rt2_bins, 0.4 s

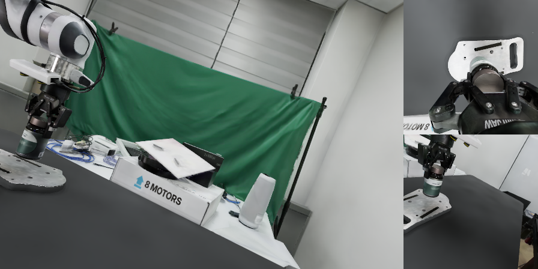R 640 205 141, -1 1 -100, 5 100 1, 63. Camera 82 -362 327, 98 21 -2, 20 -90 38

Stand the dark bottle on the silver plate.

0 128 128 128 128 128 128 186
